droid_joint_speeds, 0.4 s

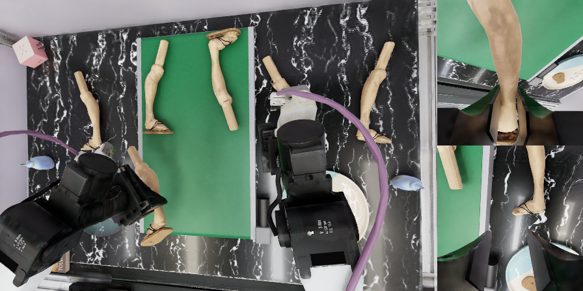R joints 9 109 94 -43 -5 4, 448 -215 153, 52 17 -84, 14 -98 -12, 47. L joints -31 118 117 -80 8 -67, 328 49 177, 6 -19 -98, 58 -79 19, 20. Camera 453 -198 705, -1 20 -98, -1 -98 -20

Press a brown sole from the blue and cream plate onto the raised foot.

[-0.10, 0.23, 0.00, 0.25, 0.01, -0.27, 0.48, -0.13, -0.08, -0.17, 0.07, -0.28, 0.16, 1.00]
